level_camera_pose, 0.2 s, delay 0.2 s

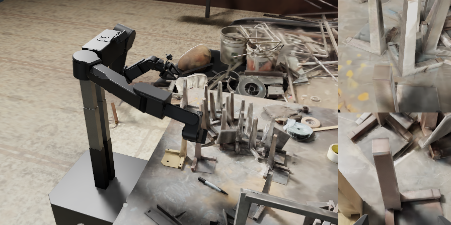R 138 1029 1312, 26 64 72, 94 1 -34, 48. L 43 1025 1889, 86 41 -30, -33 0 -95, 63. Camera 1234, 0 56 83, 100 0 0
R534757578526564572594501466048 L511756722586541470467500405063

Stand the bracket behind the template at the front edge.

R533754579518567572597501475048 L511756722586541470468500405064
